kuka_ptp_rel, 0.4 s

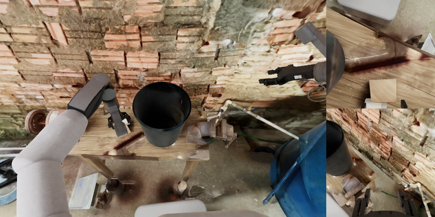R joints 124 78 -110 -87 63 49 48, 513 -354 386, 55 43 -71, 62 -79 0, 54. L joints -81 24 103 -41 10 -52 -67, 540 232 72, -4 -2 -100, -33 94 0, 70. Camera 119 54 837, 54 -5 -84, -9 -100 0

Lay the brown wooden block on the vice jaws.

R: GRIP(54.5)
L: PTP_REL {A1 -0.70, A2 -1.01, A3 6.77, A4 0.63, A5 -1.32, A6 0.79, A7 5.61}
